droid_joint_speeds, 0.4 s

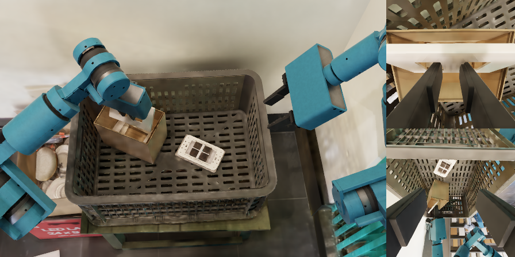R joints 155 -98 74 83 54 -122 -34, 498 -168 816, -1 55 -84, -100 0 1, 54. L joints -138 -95 143 -79 -32 102 -31, 583 158 697, 15 -9 -98, -44 -90 1, 20. Camera 90 22 1542, 46 -2 -89, -5 -100 0

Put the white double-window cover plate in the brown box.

[0.00, 0.00, 0.00, 0.00, 0.00, 0.00, 0.00, 0.23, 0.08, 0.01, 0.03, 0.04, 0.06, -0.11, 0.02, 0.90]
